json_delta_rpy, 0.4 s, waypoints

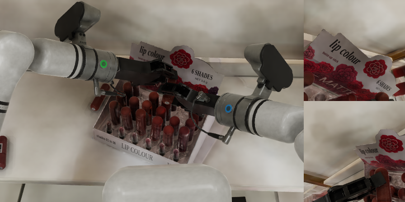R 420 -3 115, 59 64 -48, 3 -62 -79, 41. L 465 4 120, 37 -74 -55, -19 -65 74, 21. Camera -105 16 722, 64 2 -77, 4 -100 0

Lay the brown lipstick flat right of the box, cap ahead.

{"right": {"position": {"x": 4.6, "y": 2.5, "z": -1.3}, "rotation": {"roll": -0.2, "pitch": 0.1, "yaw": -0.1}, "grip": 0.20}, "left": {"position": {"x": 0.1, "y": 0.1, "z": 0.2}, "rotation": {"roll": 0.0, "pitch": -0.1, "yaw": 0.0}, "grip": 0.15}}
